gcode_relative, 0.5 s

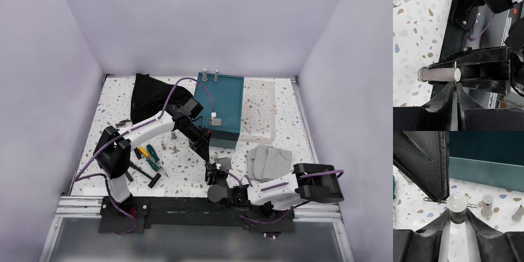R 155 -53 121, 95 27 -13, 25 -95 -16, 19. L 164 -43 168, -43 -73 -54, -59 -23 78, 3. Camera -184 -15 979, 50 2 -87, 2 -100 -1

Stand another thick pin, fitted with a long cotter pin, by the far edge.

T1 G91 G1 X-1.3 Y1.1 Z0.5 A0.1 B-0.1 C0.1 S0.0
T2 G91 G1 X-0.1 Y0.1 Z-0.6 A-0.2 B-0.2 C-0.4 S18.9
